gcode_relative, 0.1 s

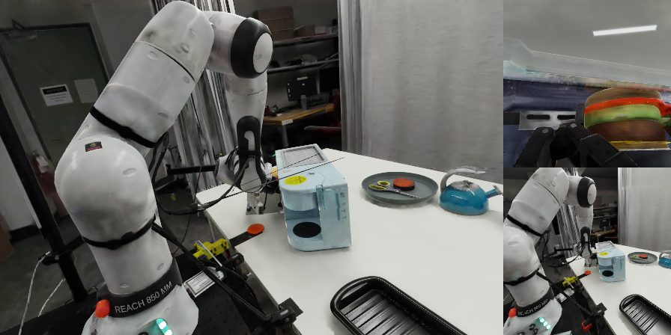R 558 301 51, 82 -12 -56, 15 99 1, 73. Camera 51 -439 492, 39 86 -32, 87 -46 -18

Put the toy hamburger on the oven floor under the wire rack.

G91 G1 X0.0 Y-0.3 Z0.1 A0.2 B-0.1 C-0.1 S33.1
